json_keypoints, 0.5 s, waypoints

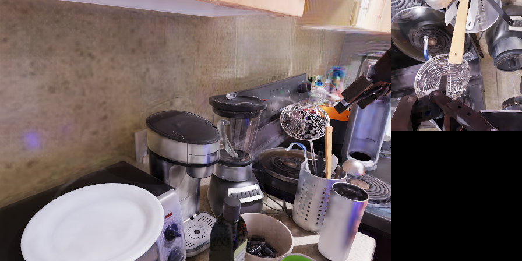R 420 -214 366, 54 -20 -82, 34 94 -1, 84. Camera 292 505 527, 62 -70 -35, -74 -67 3
{"arm": {"points": [355.6, -189.1, 463.9, 402.5, -262.3, 366.3, 437.8, -164.7, 365.2]}}

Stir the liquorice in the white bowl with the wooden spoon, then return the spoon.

{"arm": {"points": [354.4, -187.6, 474.4, 399.5, -259.6, 375.1, 435.6, -162.6, 375.1]}}
